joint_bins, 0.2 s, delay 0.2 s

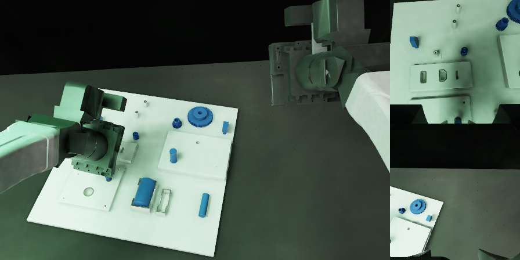R joints 0 72 71 -43 -1 1, 330 -249 215, 72 1 -69, 0 -100 -2, 70. L joints -22 91 56 -23 0 0, 325 121 52, 49 -20 -85, -37 -93 0, 29. Camera -121 -8 717, 62 -8 -78, -13 -99 0

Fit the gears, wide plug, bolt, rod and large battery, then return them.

128 128 128 128 128 128 239 128 128 128 129 129 127 100
